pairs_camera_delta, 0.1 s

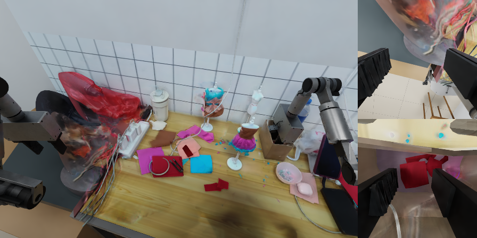R 431 103 766, -1 73 69, 14 -68 72, 46. L -441 103 584, -1 67 74, 100 0 1, 72. Base. Camera 648, 1 -73 -69

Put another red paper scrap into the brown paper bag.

R: position x=-1 y=-10 z=-12 rotation rx=-0.4 ry=-0.1 rz=-0.3 grip=+5 | L: position x=+0 y=+0 z=+0 | base forward=+0 left=+0 turn_left=+0.0
